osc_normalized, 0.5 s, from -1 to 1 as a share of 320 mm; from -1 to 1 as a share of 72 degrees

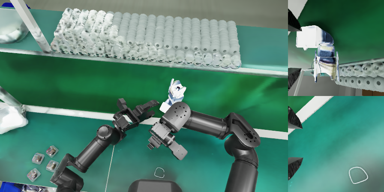R 359 -36 147, 19 6 -98, -74 67 -10, 54. L 553 -48 116, 51 -75 -42, 33 -28 90, 69. Camera 79 24 1096, 49 0 -87, -1 -100 0

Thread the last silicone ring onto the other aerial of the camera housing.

[-0.335, -0.098, -0.269, -0.066, 0.116, 0.266, -0.17, 0.000, 0.000, 0.000, 0.000, 0.000, 0.000, -0.47]
